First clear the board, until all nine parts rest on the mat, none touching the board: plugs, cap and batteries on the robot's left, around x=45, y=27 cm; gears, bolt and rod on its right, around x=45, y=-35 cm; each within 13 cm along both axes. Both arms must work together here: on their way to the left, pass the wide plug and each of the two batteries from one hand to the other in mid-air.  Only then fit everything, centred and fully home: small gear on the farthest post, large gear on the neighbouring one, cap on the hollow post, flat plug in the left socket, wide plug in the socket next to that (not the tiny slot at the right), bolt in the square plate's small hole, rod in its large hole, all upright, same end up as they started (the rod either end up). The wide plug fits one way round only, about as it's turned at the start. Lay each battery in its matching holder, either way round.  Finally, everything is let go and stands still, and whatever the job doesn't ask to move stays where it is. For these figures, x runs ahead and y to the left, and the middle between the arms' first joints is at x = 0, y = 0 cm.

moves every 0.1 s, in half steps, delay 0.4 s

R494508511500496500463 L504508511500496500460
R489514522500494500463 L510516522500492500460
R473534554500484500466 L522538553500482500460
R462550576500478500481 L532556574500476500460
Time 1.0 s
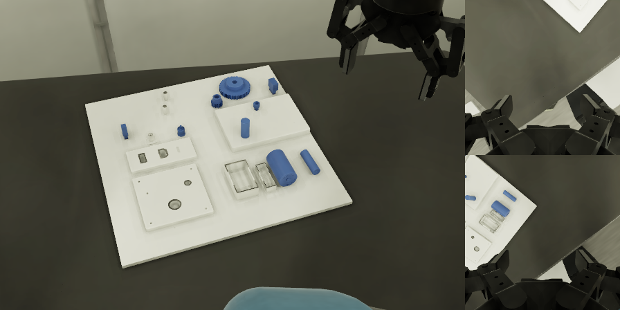C547 R542603373502600500585499448085 L417605350498600499585501448085

R447566599498470500500 L541574596500468500474
R444570605498468502500 L546580603500466500487
R441574610498466502500 L547584608498464500500
R441574610500466502500 L547584608498464498500
R441574610500466500500 L547582610500464498500
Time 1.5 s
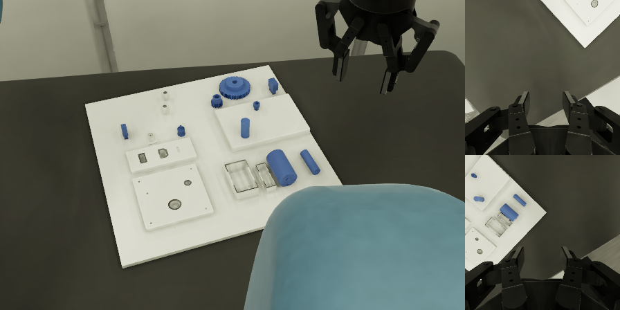C547 R536611386502600501591499459048 L422613363498600500592502460029

R441574610498466500500 L549582610500464498500
R441576610498466500500 L549582610500464500500
R441576610498466500500 L549582610500464500500
R441576610500466502500 L549582610500464500500
R441574610498468502500 L549582610500464500500
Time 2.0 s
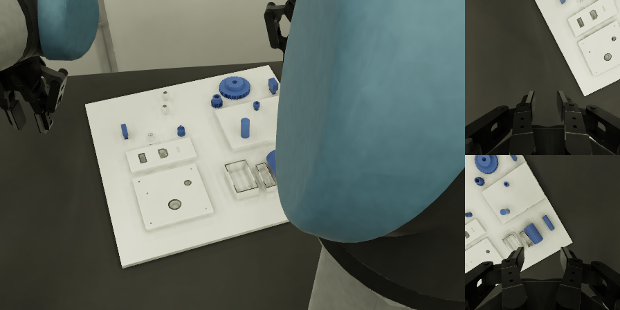C547 R523628412501600501599499484048 L432632389499600500599501488029

R441576610498468502500 L545586607500464500500
R441576610498466500500 L544588603500466500500
R442582604500466500500 L535586579500474500500
R445586601500468500500 L527582557498480500500
R458588575498478500500 L515560528498490500500
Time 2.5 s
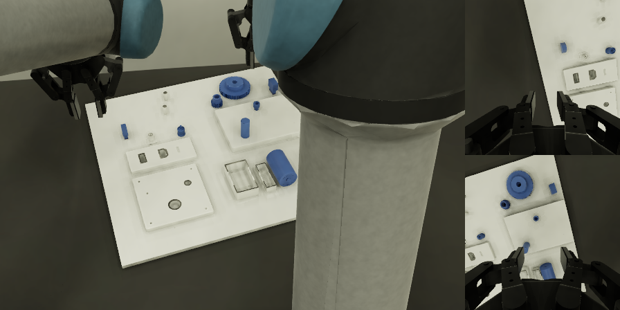C547 R509644438500600500599500510048 L443650414499600500598501517029

R469584553498484500500 L507542514
R483562521498492500500 L502520500
R492544509 L500512498
R498522498 L501506496
R497514495 L499506494
